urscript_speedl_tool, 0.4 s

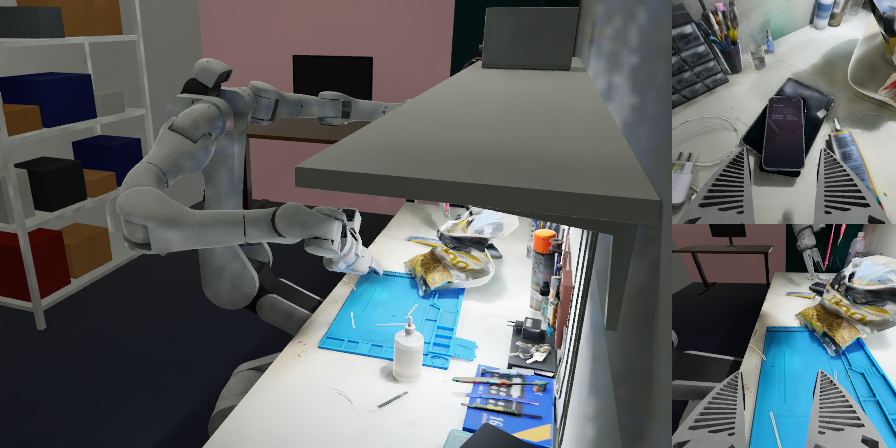R 57 582 1265, 23 60 77, 96 0 -29, 95. L 410 614 1807, 30 85 -44, -83 0 -56, 93. Base. Camera 709, 0 34 94, 100 0 0

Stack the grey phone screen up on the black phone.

halt
